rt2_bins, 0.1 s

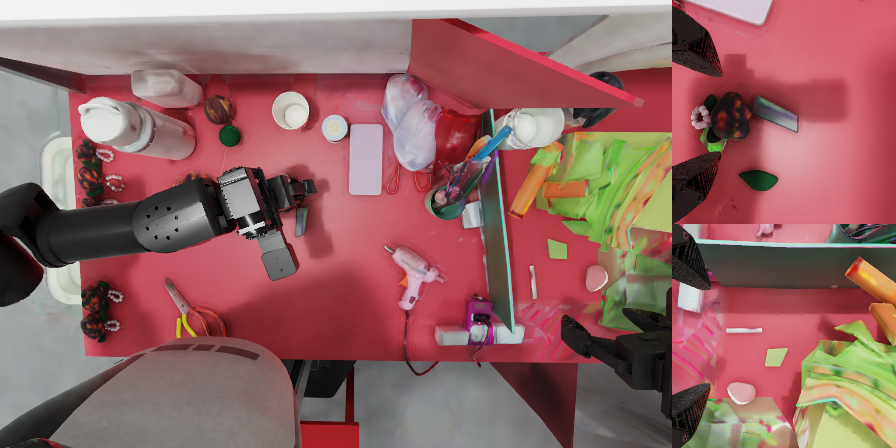R 83 -601 188, 15 2 -99, 12 -99 0, 91. L 273 -69 49, -2 -7 -100, -33 94 -6, 77. Camera 296 -203 848, -10 4 -99, -1 -100 -4

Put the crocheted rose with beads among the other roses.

0 128 128 128 128 128 128 1 128 127 125 128 128 128 45
